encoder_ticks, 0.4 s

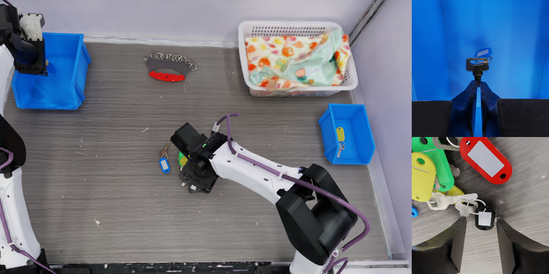R joints 43 108 71 -44 7 72, 249 -48 17, 17 2 -98, -47 -88 -10, 38. L joints 10 145 137 -52 5 9, 571 402 67, 51 1 -86, 0 -100 -2, 7. Camera 12 -16 849, 41 -7 -91, -1 -100 7
2539,3281,2851,1545,2125,2863,38,2164,3697,3610,1459,2101,2154,7

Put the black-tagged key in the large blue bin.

2533,3290,2832,1552,2113,2859,39,2160,3745,3628,1448,2101,2144,2
